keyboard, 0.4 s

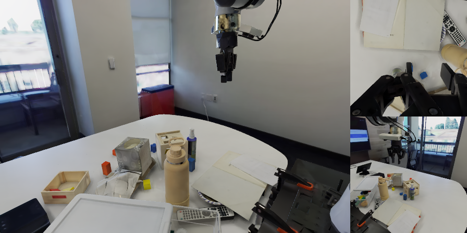R 193 133 734, 5 99 -10, -60 -5 -80, 46. Camera 595, -1 36 93, 100 2 0

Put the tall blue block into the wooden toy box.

> a13 f45 w9 i3 j3
